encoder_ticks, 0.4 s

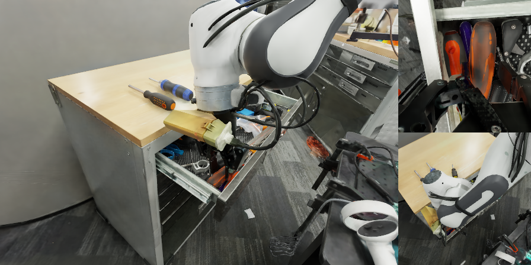R joints 5 31 27 -119 -9 137 130, 438 306 -92, -23 2 -97, 97 -5 -23, 38. Camera 293 609 253, 48 -66 -58, -77 -63 7
2107,2404,2353,690,1940,3608,3526,38

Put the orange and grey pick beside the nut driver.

2109,2417,2353,701,1926,3609,3544,38
